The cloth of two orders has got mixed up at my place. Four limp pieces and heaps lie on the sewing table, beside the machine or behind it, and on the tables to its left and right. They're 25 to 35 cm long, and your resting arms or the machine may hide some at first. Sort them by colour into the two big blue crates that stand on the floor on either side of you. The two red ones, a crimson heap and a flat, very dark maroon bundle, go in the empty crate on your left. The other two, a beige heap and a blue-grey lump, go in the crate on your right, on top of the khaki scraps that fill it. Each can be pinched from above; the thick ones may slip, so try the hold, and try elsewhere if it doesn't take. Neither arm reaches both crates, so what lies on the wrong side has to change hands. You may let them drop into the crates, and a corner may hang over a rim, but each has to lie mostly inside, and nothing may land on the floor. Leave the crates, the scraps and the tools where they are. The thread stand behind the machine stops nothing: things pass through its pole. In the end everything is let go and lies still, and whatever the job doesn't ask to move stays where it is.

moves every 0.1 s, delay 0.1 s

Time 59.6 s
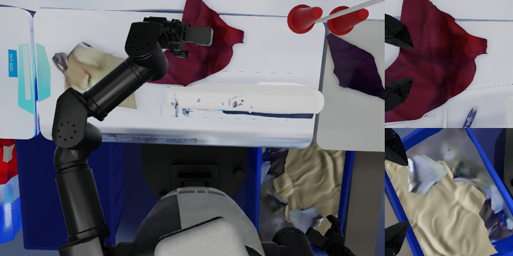C602 R647816075509600495547500588093e593683070 L505775266524597493479498402051e441687207

L510498493507525512500
L508497495506521510500
L507497496504518508500
L504497499503512505500
L503497501503507503500e503501500
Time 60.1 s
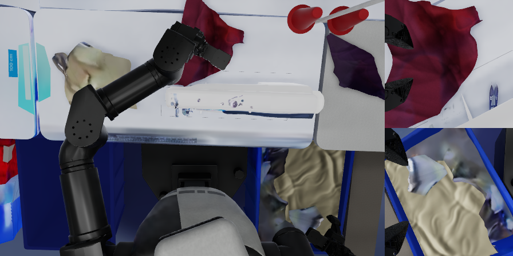C602 R647816075509600495547500588093e593683070 L509776263506600496447499415051e446683209

L501496502502504501500e500502499
L504497500
L502497501
L500497502
L501497501
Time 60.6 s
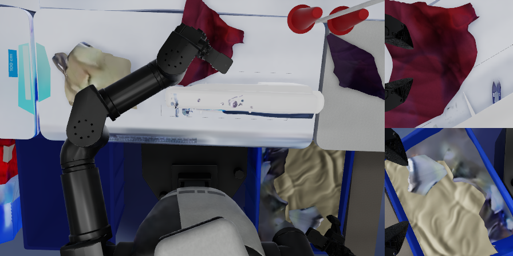C602 R647816075509600495547500588093e593683070 L509775263505600497444500417051e447683209

L500498501
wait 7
L500503500
L500507500500500501500
L500516501501500502500
L500524499501500503500
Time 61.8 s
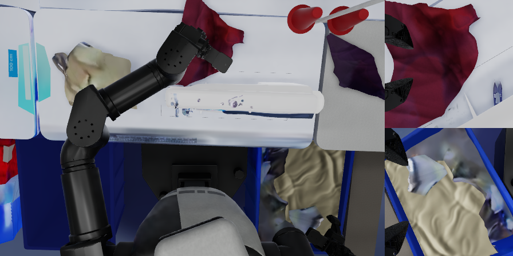C602 R647816075509600495547500588093e593683070 L509777264504600498444501417051e448684209

L499526497501500503500
L500523498
L500518498500500502500
L499513499
L500508498500500501460
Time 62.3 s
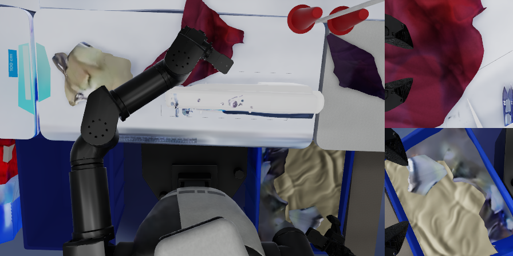C602 R647816075509600495547500588093e593683070 L509786264500600500444500417051e452688207

L499504499500500500460e499506497
L499504497499500500460
L498506495499499500475
L498506495499499500488
L499505495499500500490
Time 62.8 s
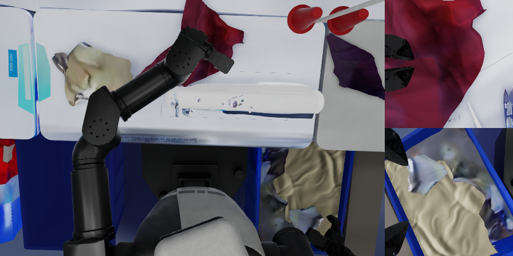C602 R647816075509600495547500588093e593683070 L509786265501600501444501417010e453689207

L499505495499500501490
L499504496499500501490
L499504496
L499504496
L499503497
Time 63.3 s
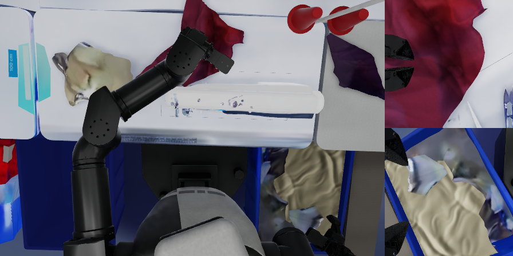C602 R647816075509600495547500588093e593683070 L509786265500600501444501417010e452689207

L499503497
L499503497
L499503497
L499503497
L499503497
L499503497
L499503497
L499503497
L499503497
L499503497
L498498497
L498493498500500499490
L498480500502499498490
L498468503503499498490
L497459506505498497490
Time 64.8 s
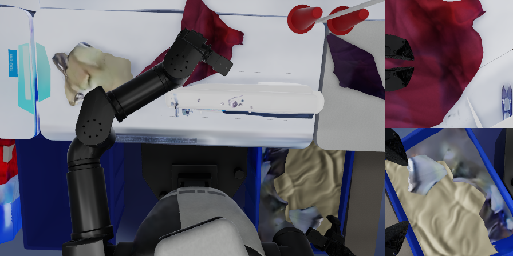C602 R647816075509600495547500588093e593683070 L508780263502600502445502417010e446687207

L495457509508497496491
L494453510510496494491
L494450511512495493491e465493494
L493451512512496494491e470495493
L495456509510496494491
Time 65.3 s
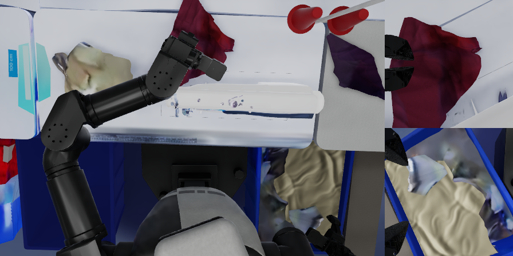C602 R647816075509600495547500588093e593683070 L503761266509598517452519414010e433682206

L498467507507497495491
L501473508506499496491
L503480509505500497491
L503485511504499498491
L503487511504499499491
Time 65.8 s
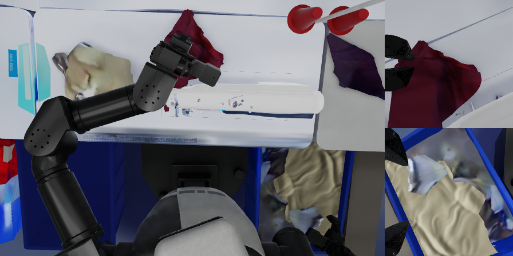C602 R647816075509600495547500588093e593683070 L501755266512597521455524414010e426681205

L503487510504500499491
L503487510504500499491
L504488509503500499491
L503491506
L502494504
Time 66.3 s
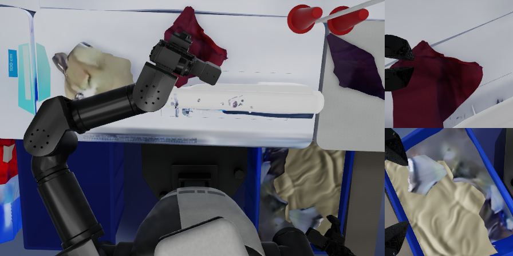C602 R647816075509600495547500588093e593683070 L502752267512597523456526414010e426681205

L500497503
L500498502
hold
hold
hold
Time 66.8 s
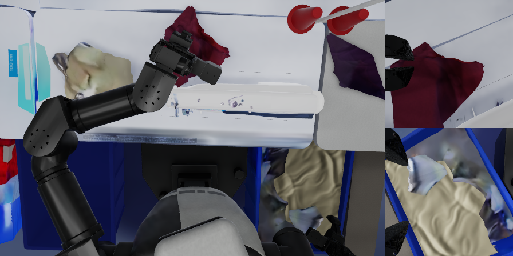C602 R647816075509600495547500588093e593683070 L502752268513596524456527414010e426681205

hold
hold
L499499500501500500491
L499497501
L497493501504499499491
L494490502506498498491
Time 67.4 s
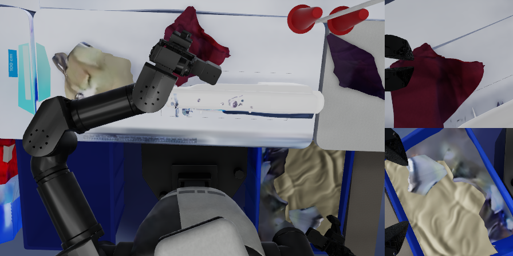C602 R647816075509600495547500588093e593683070 L502750269513596526457529415010e424680204

L489483503510497496491
L486479503513495496491
L480473503517494495491
L477469504520494494491
L470467504520492493491
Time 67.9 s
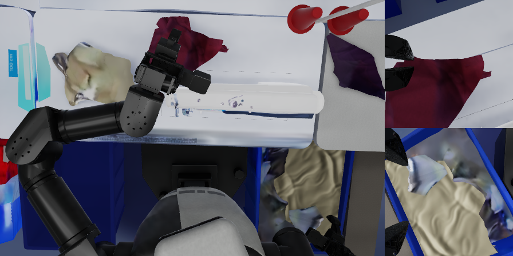C602 R647816075509600495547500588093e593683070 L493738272517584552468554422010e414681198

L467466504521491493491
L460468504520490494491
L455471503518489494491
L447478502514487494491e475514466
L443481500512486495491e478515464
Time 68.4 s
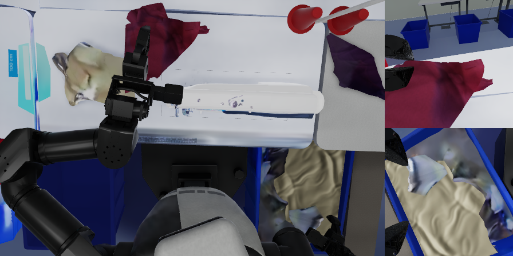C602 R647816075509600495547500588093e593683070 L472723274512562578489579439010e399684184

L436487499510484495491
L433488499508483495491
L428490498507482495491
L425490498508482496491
L423491496507482496491
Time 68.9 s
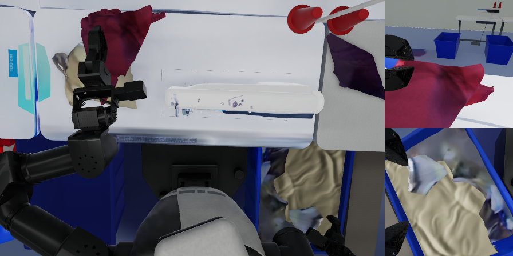C602 R647816075509600495547500588093e593683070 L438720274492552585513585450010e390688167

L422492493507481496491e490509460
L423491489507481497491e493511460
L423493485507481497491
L427497476505482497491
L430497470504483497491
